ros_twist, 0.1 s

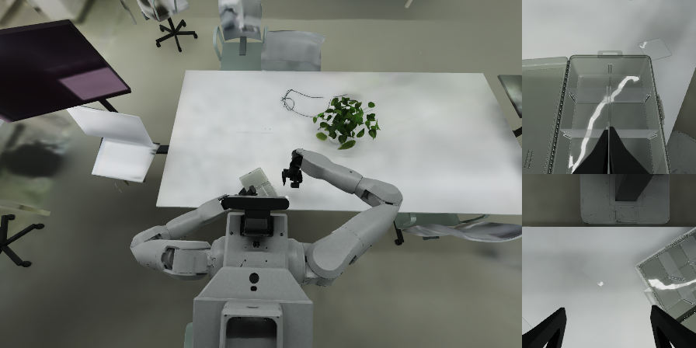R 424 -164 171, -40 10 -91, 1 99 10, 67. L 376 35 99, 41 -69 -60, -86 -51 0, 1. Camera 1 -17 1339, 38 2 -92, 3 -100 -1

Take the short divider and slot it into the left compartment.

right_twist: {linear: {x: 0.000, y: 0.000, z: 0.000}, angular: {x: 0.00, y: 0.00, z: 0.00}}
right_gripper: {position: 0.068}
left_twist: {linear: {x: 0.006, y: 0.001, z: -0.020}, angular: {x: 0.00, y: 0.05, z: 0.05}}
left_gripper: {position: 0.000}
